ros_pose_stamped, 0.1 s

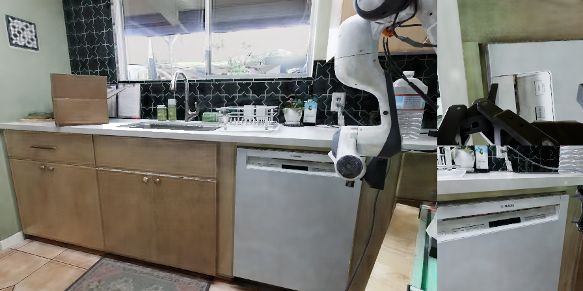R 311 -312 -110, 16 -95 -28, -4 28 -96, 88. Camera 89 737 181, 68 -70 -21, -71 -70 1
pose: {position: {x: 0.3106, y: -0.3122, z: -0.1103}, orientation: {x: -0.064, y: 0.798, z: -0.597, w: 0.053}}
gripper: {position: 0.0878}

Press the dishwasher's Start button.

pose: {position: {x: 0.3126, y: -0.3129, z: -0.1124}, orientation: {x: -0.065, y: 0.797, z: -0.598, w: 0.053}}
gripper: {position: 0.0876}
